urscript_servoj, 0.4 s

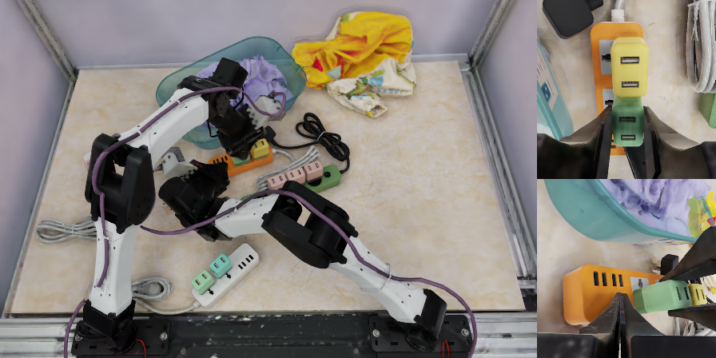R joints 63 144 98 19 65 -22, 391 113 47, 97 -7 -21, 10 -69 72, 0. L joints -27 127 109 -53 18 39, 414 57 73, 13 -41 -90, -94 -35 3, 26. Camera -171 -41 951, 50 4 -87, 0 -100 -5
servoj([1.1074, 2.5132, 1.7054, 0.3277, 1.1323, -0.3882]) # right
rq_move(255) # right
servoj([-0.4698, 2.2171, 1.9044, -0.9315, 0.3067, 0.6770]) # left
rq_move(177) # left

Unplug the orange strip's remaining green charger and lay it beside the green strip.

servoj([1.1031, 2.5245, 1.7063, 0.2748, 1.1161, -0.3786]) # right
servoj([-0.5072, 2.3429, 2.1827, -1.1765, 0.2113, 0.6604]) # left
rq_move(255) # left
